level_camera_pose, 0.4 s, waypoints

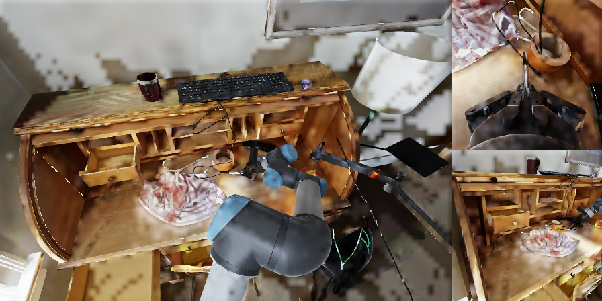R 85 857 627, -59 77 23, 15 -17 97, 9. Camera 1054, 0 74 67, 100 1 0
R521714407441577523515483597009

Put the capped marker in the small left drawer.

R523711402445577531529482594000
